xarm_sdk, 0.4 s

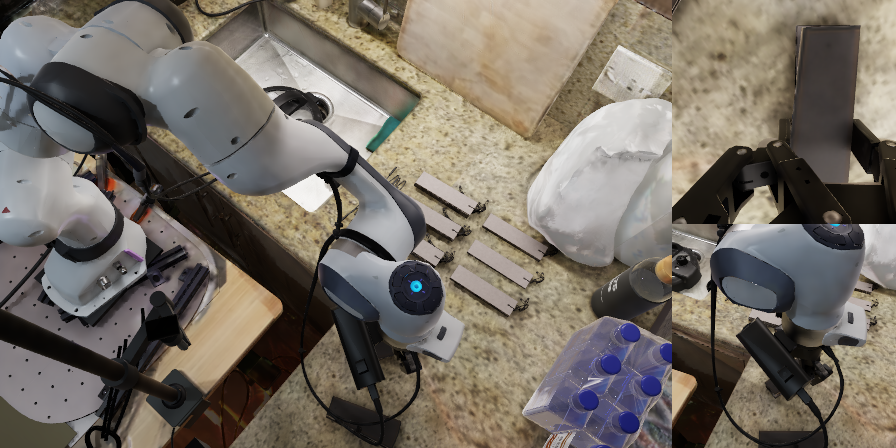R 596 164 173, 2 1 -100, -81 58 -1, 44. Camera 627 -63 1157, -24 33 -91, 81 59 0
arm.set_servo_cartesian([596.1, 164.0, 172.7, -179.5, 1.3, -125.7])
arm.set_gripper_position(469)

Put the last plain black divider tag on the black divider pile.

arm.set_servo_cartesian([596.2, 162.7, 203.7, -179.5, 0.7, -125.8])
arm.set_gripper_position(36)
